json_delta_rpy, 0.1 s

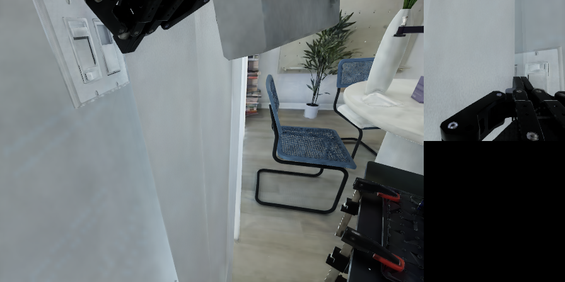R -338 509 415, 6 83 -56, -100 5 -3, 0. Camera -488 285 433, 69 51 -52, 58 -81 -2

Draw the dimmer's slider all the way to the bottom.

{"arm": {"rotation": {"roll": 0.1, "pitch": -0.1, "yaw": -0.1}}}
